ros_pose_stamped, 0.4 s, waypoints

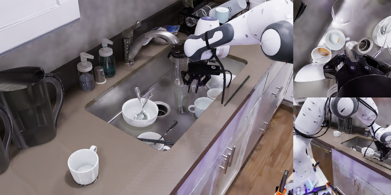R 647 -239 -73, 4 10 -99, 69 71 10, 31. Camera -15 687 768, 56 -54 -62, -69 -72 0
pose: {position: {x: 0.6468, y: -0.2393, z: -0.0727}, orientation: {x: 0.374, y: 0.926, z: 0.053, w: 0.003}}
gripper: {position: 0.0314}

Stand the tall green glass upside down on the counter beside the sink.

pose: {position: {x: 0.6493, y: -0.2351, z: -0.1028}, orientation: {x: 0.379, y: 0.924, z: 0.052, w: 0.013}}
gripper: {position: 0.0285}
